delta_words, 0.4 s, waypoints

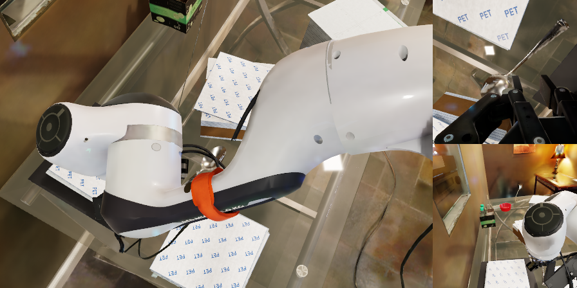R -47 719 289, 38 90 20, -93 36 11, 27. Camera 801, 5 89 45, 100 -6 0

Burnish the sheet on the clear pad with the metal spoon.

R right 28 down 8 away 18 tipnear 3 cw 31 tipleft 20 open 1
